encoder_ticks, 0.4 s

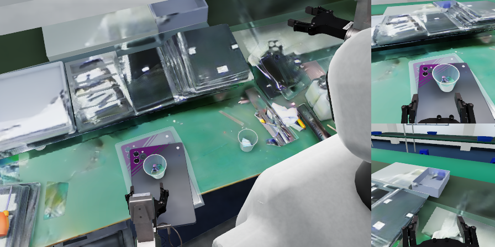R joints -15 29 28 -125 28 41 25, 469 -336 277, 93 26 -26, 27 -96 -2, 70. L joints 59 9 -8 -125 -4 -5 -19, 285 216 72, 89 -32 -34, -34 -94 0, 67. Camera -5 251 846, 47 -23 -85, -45 -89 0
1882,2377,2371,627,2363,2515,2330,70,2717,2154,1957,626,2000,1997,1831,67

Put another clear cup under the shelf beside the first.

1882,2377,2371,627,2363,2515,2330,70,2741,2162,1976,616,2012,1983,1843,67
